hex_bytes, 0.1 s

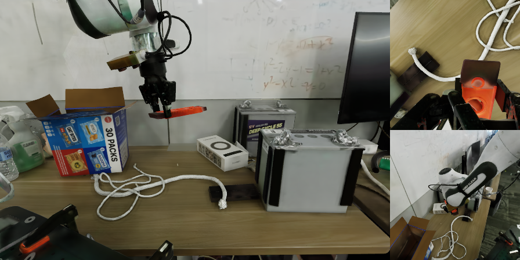R -100 159 611, 15 99 -3, -76 13 64, 45. Camera 424, -1 33 95, 100 2 0

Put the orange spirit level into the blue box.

83A8987AB7E980C834F35
